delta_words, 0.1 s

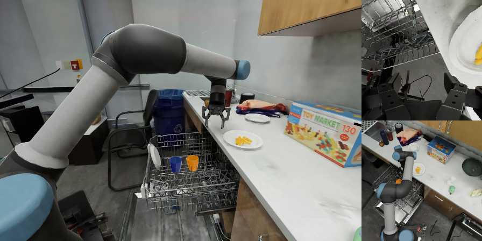R 160 280 654, -16 82 -55, 96 -1 -30, 61. Camera 1234, 0 36 93, 100 1 0

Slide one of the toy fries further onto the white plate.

R right 61 up 4 near 43 tipaway 3 cw 15 tipright 1 close 20
